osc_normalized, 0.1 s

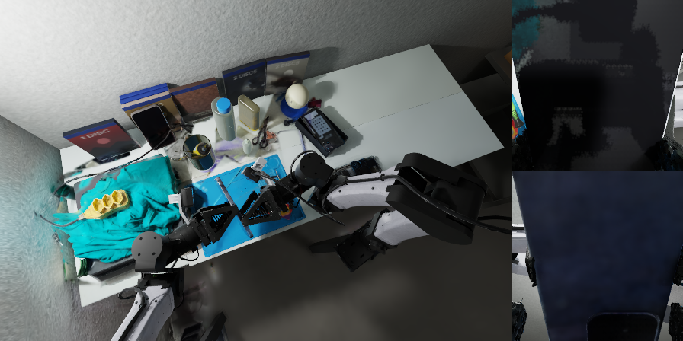R 234 -32 179, 1 100 0, 33 0 -94, 93. L 268 -17 185, 0 -100 -2, -34 -2 94, 73. Camera 147 -1 768, 27 -19 -94, -56 -83 1

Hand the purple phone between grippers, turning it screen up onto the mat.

[0.009, -0.083, -0.007, -0.049, -0.030, -0.046, -0.99, 0.000, 0.000, 0.000, 0.000, 0.000, 0.000, 0.32]
